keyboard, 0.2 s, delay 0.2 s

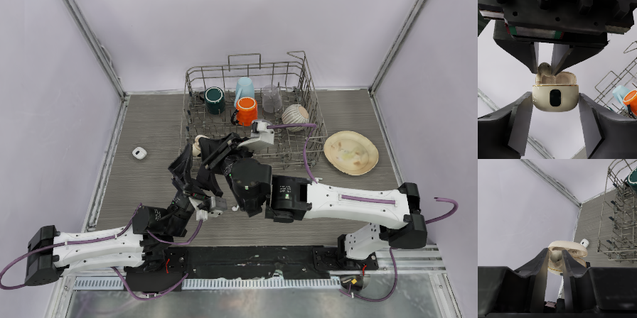R -88 527 362, -40 1 91, 61 75 26, 18. L -112 567 352, 47 -51 71, 67 74 8, 54. Camera 941, -2 86 51, 100 3 0

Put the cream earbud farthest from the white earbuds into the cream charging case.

R> d1 r1 x5 L> d1 s1 x11
